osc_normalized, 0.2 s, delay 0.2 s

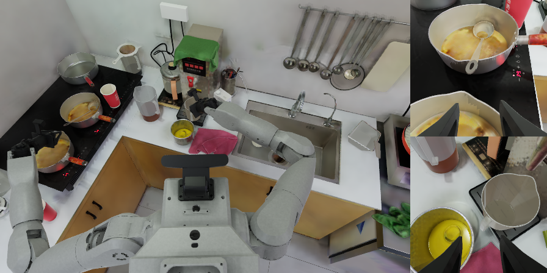R 715 26 445, 55 44 -71, 62 -78 -1, 37. L 559 716 467, 84 -18 -51, -21 -98 0, 40. Camera -164 -28 1492, 55 0 -83, -2 -100 -1

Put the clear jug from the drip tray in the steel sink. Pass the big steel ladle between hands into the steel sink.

[0.031, 0.012, -0.009, 0.024, -0.018, 0.015, 0.16, 0.010, 0.027, 0.001, -0.001, -0.005, 0.001, 0.10]
